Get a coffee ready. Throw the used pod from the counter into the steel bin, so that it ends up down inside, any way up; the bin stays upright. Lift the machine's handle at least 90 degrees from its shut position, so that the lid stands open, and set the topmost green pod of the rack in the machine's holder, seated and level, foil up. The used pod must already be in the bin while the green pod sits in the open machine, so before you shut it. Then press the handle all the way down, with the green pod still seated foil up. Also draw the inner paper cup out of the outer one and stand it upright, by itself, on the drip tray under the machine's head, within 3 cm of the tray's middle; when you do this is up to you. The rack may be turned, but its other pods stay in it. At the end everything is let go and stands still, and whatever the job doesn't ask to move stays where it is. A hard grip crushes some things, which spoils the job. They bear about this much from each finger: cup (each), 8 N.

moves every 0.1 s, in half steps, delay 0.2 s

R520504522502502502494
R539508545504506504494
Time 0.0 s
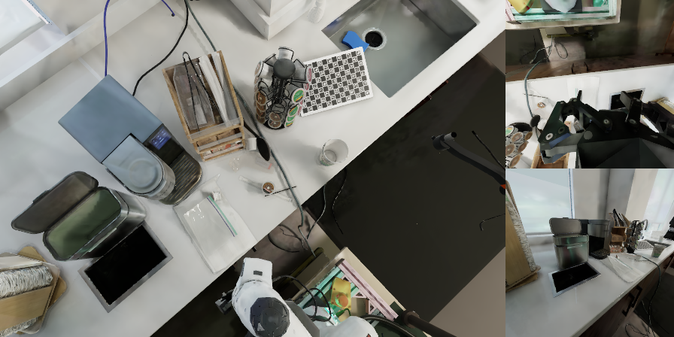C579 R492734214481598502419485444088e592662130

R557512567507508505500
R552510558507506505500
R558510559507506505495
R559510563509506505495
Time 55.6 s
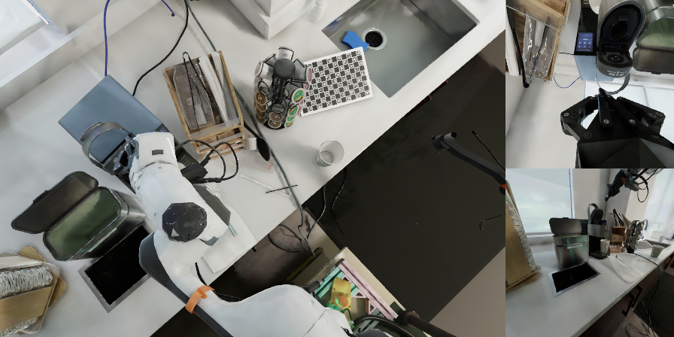C579 R432680303448563557429505430000e547647185

R579530457499496512500
R557528458499496510500
R558530464499496510513
R562534473501496510513
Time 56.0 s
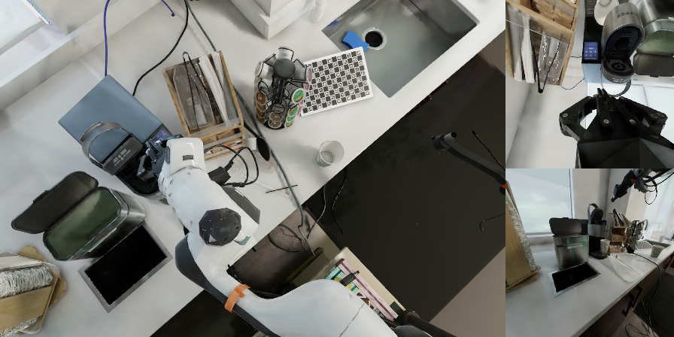C579 R444681302446562557429503430006e562647185

R571540480501496510511
R555536478501496508500
R557536478501496508513
R559538481503496508513
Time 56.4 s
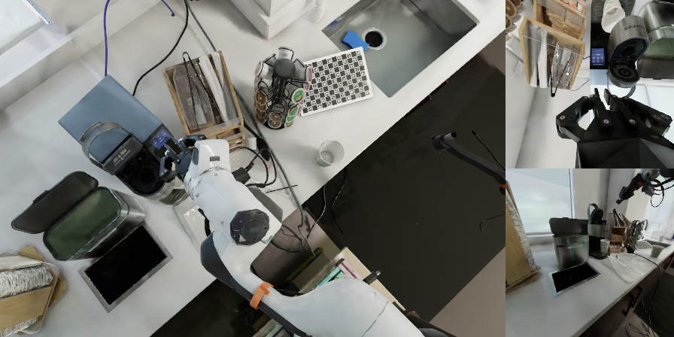C579 R455684303446560559427502431020e571647184

R568542486503496508512
R552538482503494506500
R554538482503494506512
R558538485505494509512
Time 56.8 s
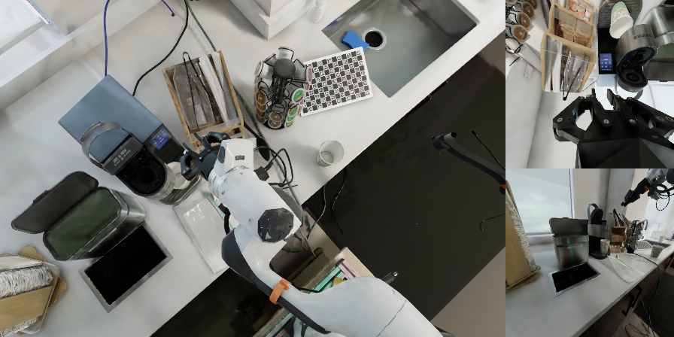C579 R466688306447559561426501433033e577648182

R568542488505494509510
R552538484503492506500
R552540484503492506519
R552538484505492509519
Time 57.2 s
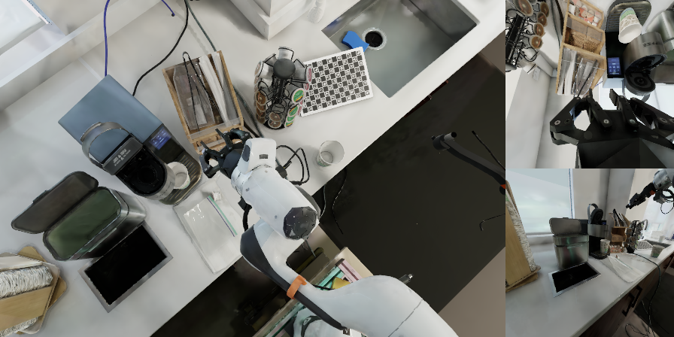C579 R478691309447557563424502435045e583650181

R562542489505494509516
R546538483503494508507
R546538483503492508500
R548538485505492509500
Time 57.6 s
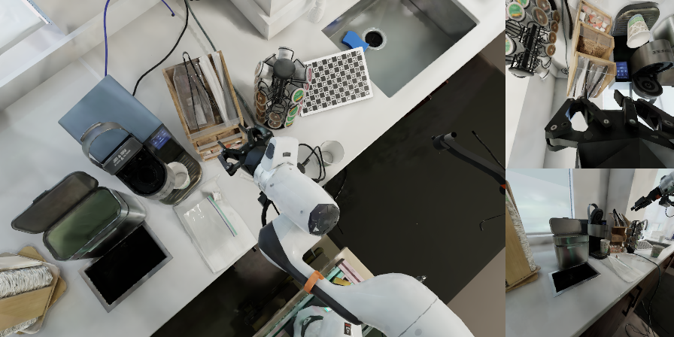C579 R489695312448556564423502436064e589652179

R555542490505492509500
R540538485505492507500
R540536485505492509500
R542536487505492509500
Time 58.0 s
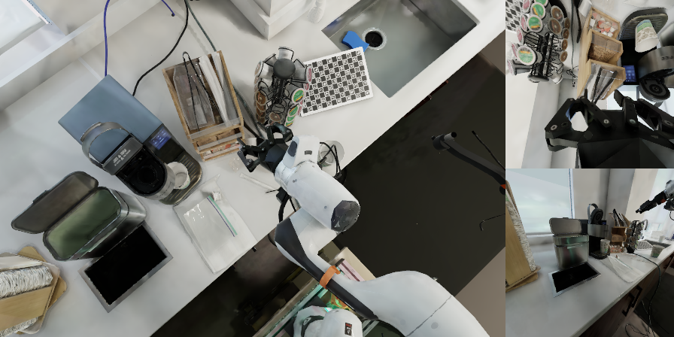C579 R501699315448554566422502437064e594655179

R551540492505492509500
R536536488503492508500
R536536488503492508500
R536536488505492509500
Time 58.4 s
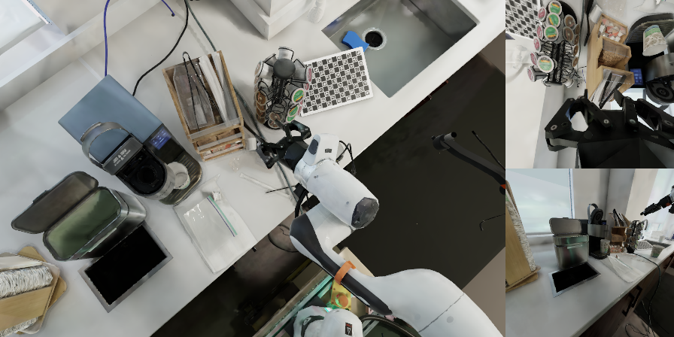C579 R513702318449553568421502439064e600658178

R545540493505492509500
R529536489505492509500
R527536495505490509500
R526536503505490511500
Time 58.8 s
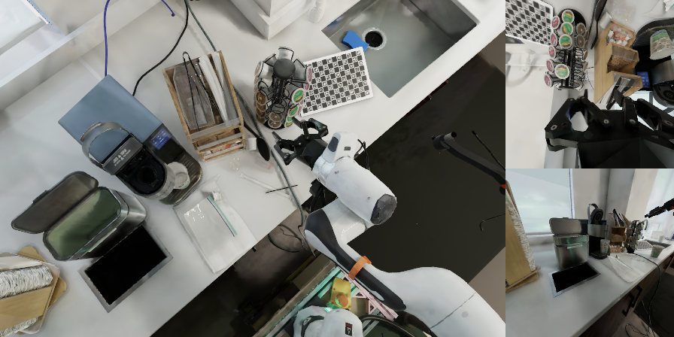C579 R524706321450552569420502440064e606662177

R531540514507492511500
R527540531507492511500
R515540546507492511500
R502536555507490511500
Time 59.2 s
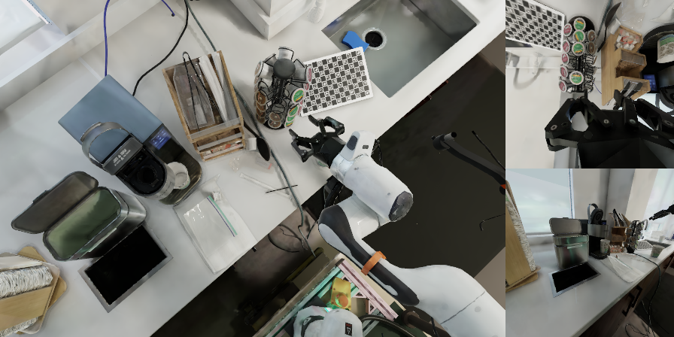C579 R536710324450550571419502442064e611666177

R483528542505490509500
R473526539505490509500
R470524537505492509500
R470526535505492507500
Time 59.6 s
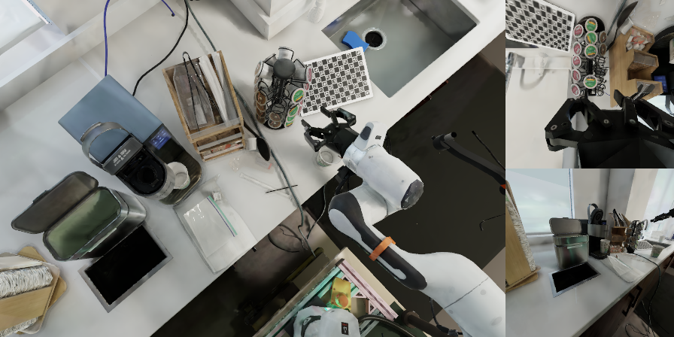C579 R544714332450548572418501442064e615671183

R468526533505492507500
R465526526503490506500
R461524522503490506500
R460524517503490506500
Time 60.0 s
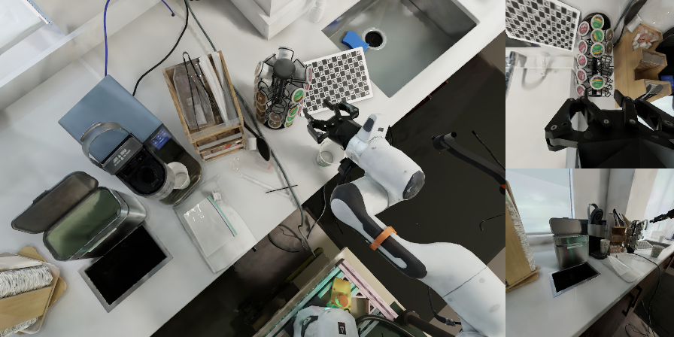C579 R547715338450547573418501443064e616674187

R458526513503490506500
R458528513503492506500
R458528513501492506500
R457526509501490506500
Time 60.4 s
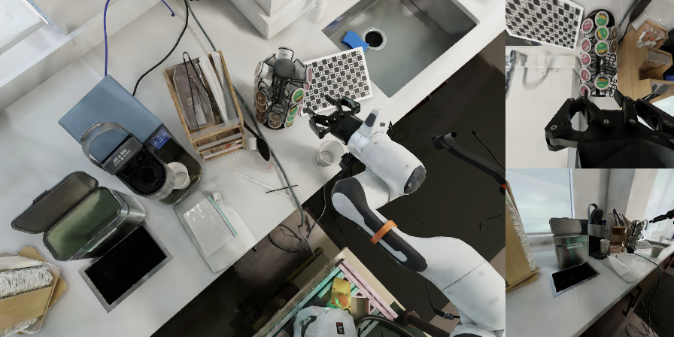C579 R548715342450546573418501443064e616675190

R453524505503490506500
R452524500501490506500
R452524496501490506500
R450524496501490506500
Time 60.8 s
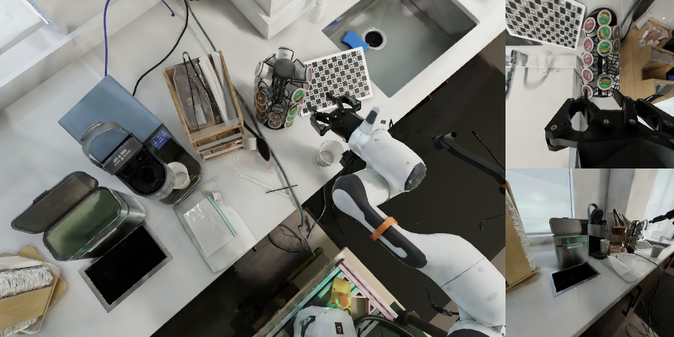C579 R549716343450546573418501443064e616676191

R450524496501490506500
R456522495502492504500
R470514497502494504500
R488504497
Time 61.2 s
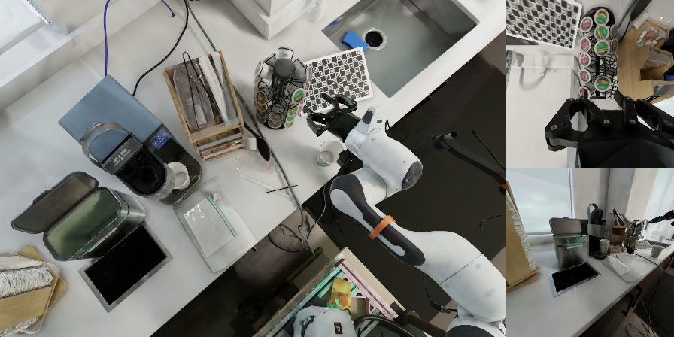C579 R545717344448546572419500441064e617678193

R500498496
R504496496
R504498496
R504500496
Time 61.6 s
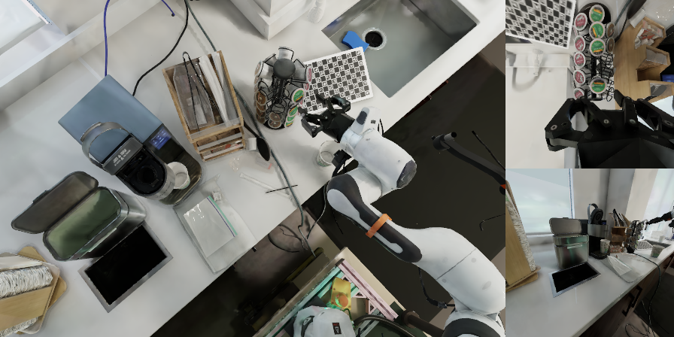C579 R542719344445544571420499439064e618680195

R505500495
R503500494
R502500496
hold
hold
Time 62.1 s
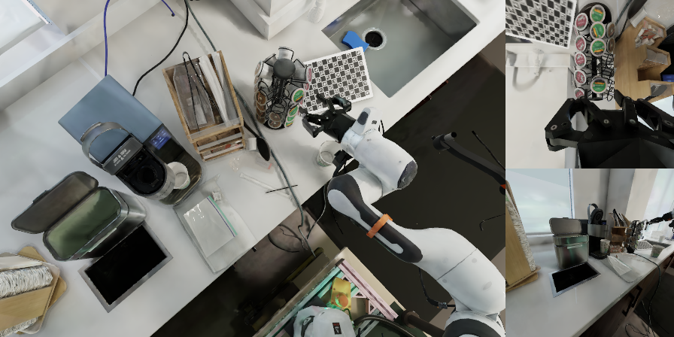C579 R543719343445544571420499440064e618680195

hold
hold
hold
hold
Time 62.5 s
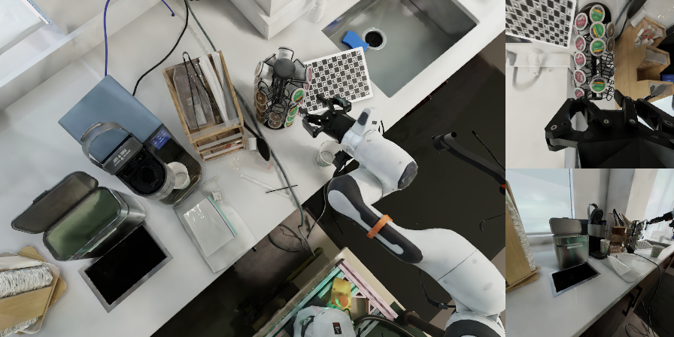C579 R543718343445544571420499439064e618680195

hold
hold
hold
hold
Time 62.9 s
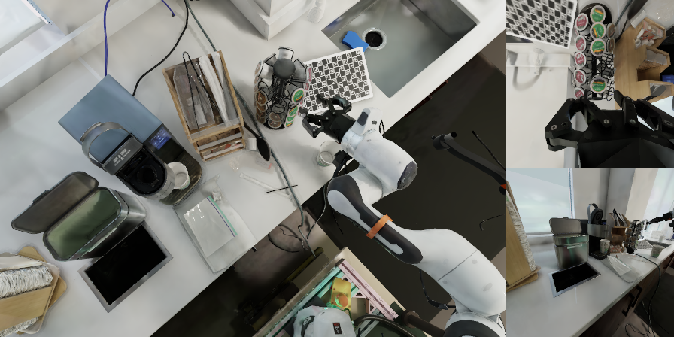C579 R543718343446544571420500440064e618680194

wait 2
R489510509502500502500
R478518520504500504500
R478518520505500505500
R475518525505500505500
R476514529
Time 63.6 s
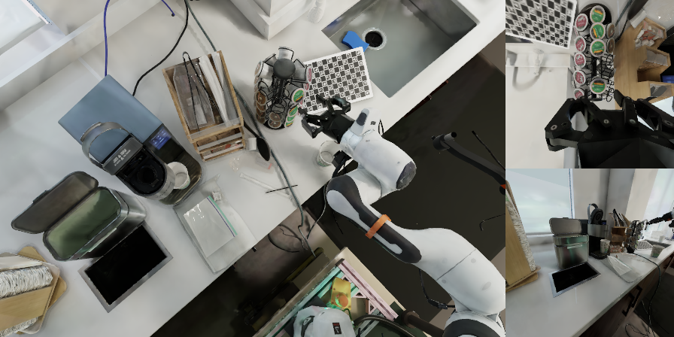C579 R542720343445544572420499440064e618680195

R485508526
R488506531
R490506533
R490506533
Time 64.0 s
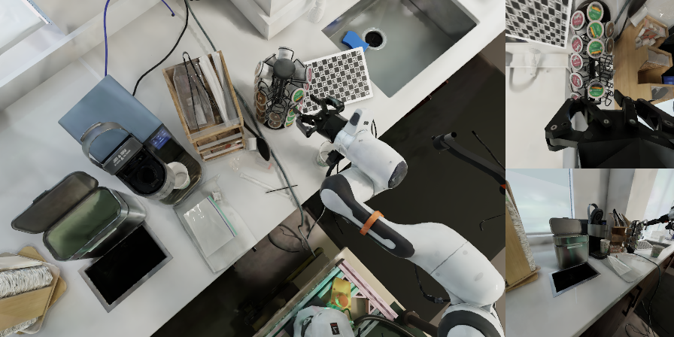C579 R539722345445543572421499439064e617681199

R488506533
R488506533
R488506533
R490504531
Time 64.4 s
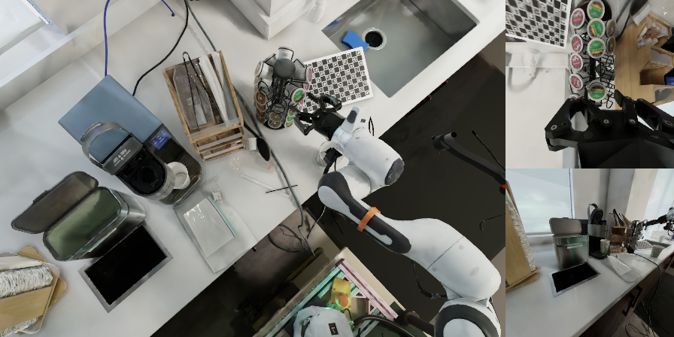C579 R537724347445542572421499439064e616681201

R493502525
R495500522
R498500518
R498498518
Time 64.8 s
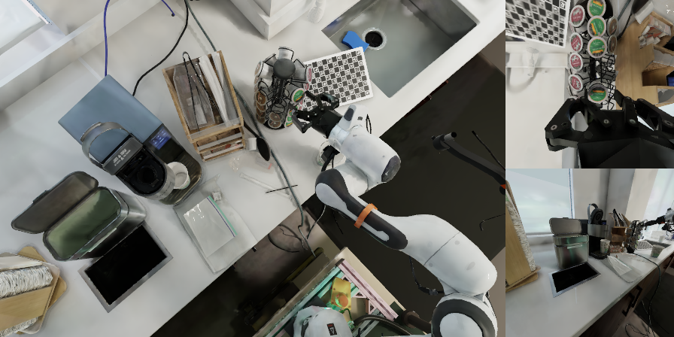C579 R536725349444542572421499439064e615682203

R498498518
R498500516
R497500510
R499500506
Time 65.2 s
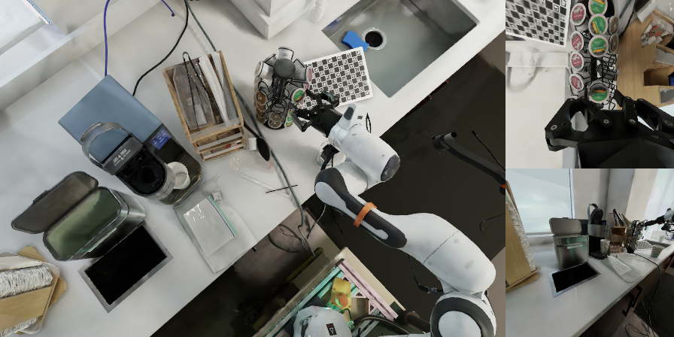C579 R536725350445542572420499440064e614682204

hold
hold
hold
hold
